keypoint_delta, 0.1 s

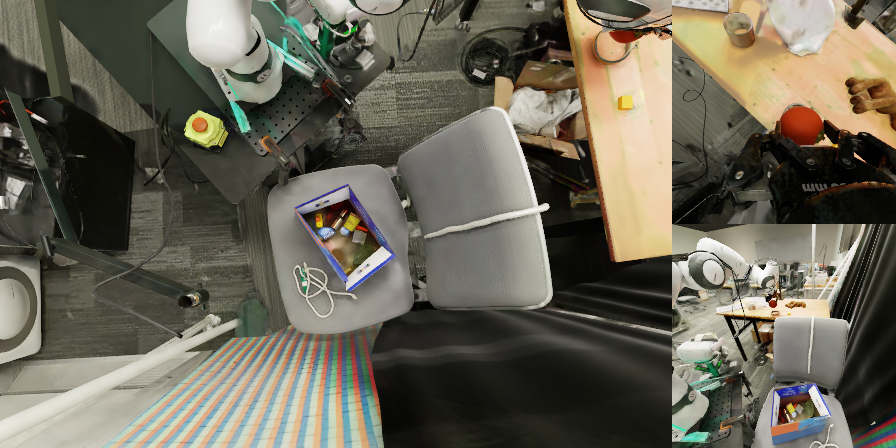R 631 830 512, 37 86 34, 76 -8 -64, 75. Camera 942, 0 100 9, 100 0 0

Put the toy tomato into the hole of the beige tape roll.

R531525508527500470465507520
